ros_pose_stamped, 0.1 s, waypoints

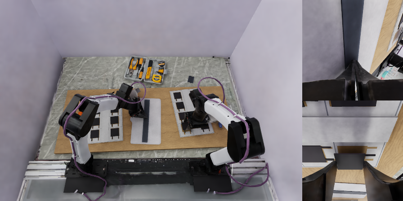R 217 -211 48, 0 0 -100, -99 -14 0, 43. L 280 18 33, 8 -71 -70, 3 -70 71, 0. Camera -164 10 964, 50 -2 -86, -1 -100 2
right_pose: {position: {x: 0.2168, y: -0.2110, z: 0.0484}, orientation: {x: 0.755, y: -0.656, z: -0.002, w: 0.000}}
right_gripper: {position: 0.0434}
left_pose: {position: {x: 0.2803, y: 0.0177, z: 0.0328}, orientation: {x: 0.922, y: 0.032, z: 0.032, w: 0.385}}
left_gripper: {position: 0.0000}

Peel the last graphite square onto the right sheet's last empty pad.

right_pose: {position: {x: 0.2129, y: -0.2132, z: 0.0472}, orientation: {x: 0.753, y: -0.658, z: -0.004, w: 0.007}}
right_gripper: {position: 0.0333}
left_pose: {position: {x: 0.2786, y: 0.0211, z: 0.0250}, orientation: {x: 0.929, y: 0.044, z: 0.020, w: 0.368}}
